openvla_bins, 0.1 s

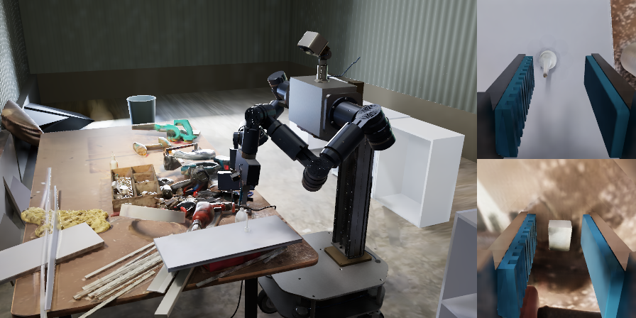R -10 214 1943, 0 98 18, 100 -1 2, 23. L 16 143 1569, -12 94 32, -24 -34 91, 27. Camera 881, 0 -94 -34

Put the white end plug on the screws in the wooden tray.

128 128 128 128 128 128 55 128 128 128 128 128 128 70
